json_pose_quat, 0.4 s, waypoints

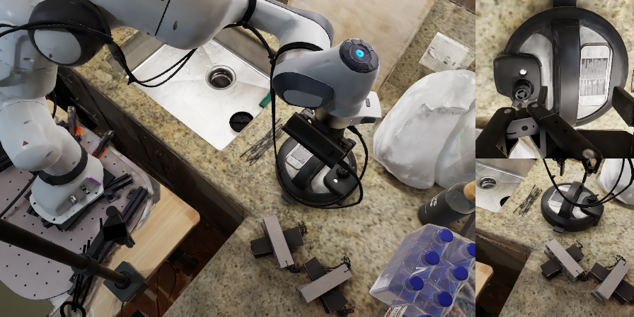R 551 383 313, 1 -2 -100, -99 13 -2, 66. Camera 627 -63 1157, -24 33 -91, 81 59 0
{"arm": {"position": [0.551, 0.383, 0.313], "rotation": [0.000, 0.660, -0.751, 0.010], "gripper": 0.066}}

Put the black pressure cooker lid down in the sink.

{"arm": {"position": [0.559, 0.399, 0.227], "rotation": [0.002, 0.663, -0.748, -0.001]}}
